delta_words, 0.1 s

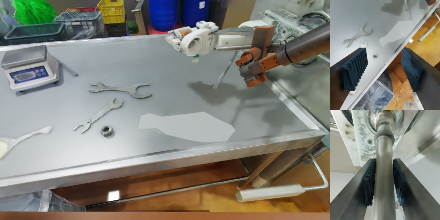R 433 296 651, 67 17 73, 5 96 -26, 19. L -166 5 325, 28 90 32, 75 0 -66, 46. Base. Camera 567, 0 73 69, 100 0 0

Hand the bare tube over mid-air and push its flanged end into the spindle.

R right 4 tipaway 0 close 19 L right 0 open 1 B500500500
